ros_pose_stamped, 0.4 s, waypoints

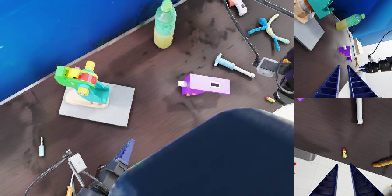R 145 -468 64, 3 0 -100, 42 -91 1, 29. L 249 -9 124, 54 -81 -25, -17 -40 90, 20. Camera 136 6 878, 25 -15 -96, -52 -85 0
right_pose: {position: {x: 0.1454, y: -0.4680, z: 0.0636}, orientation: {x: 0.976, y: 0.217, z: 0.012, w: 0.005}}
right_gripper: {position: 0.0285}
left_pose: {position: {x: 0.2494, y: -0.0093, z: 0.1243}, orientation: {x: 0.787, y: 0.086, z: 0.280, w: 0.542}}
left_gripper: {position: 0.0201}

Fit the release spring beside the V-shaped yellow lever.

right_pose: {position: {x: 0.1397, y: -0.4746, z: 0.0496}, orientation: {x: 0.978, y: 0.207, z: -0.004, w: 0.000}}
right_gripper: {position: 0.0288}
left_pose: {position: {x: 0.2493, y: -0.0092, z: 0.1241}, orientation: {x: 0.787, y: 0.087, z: 0.280, w: 0.542}}
left_gripper: {position: 0.0203}
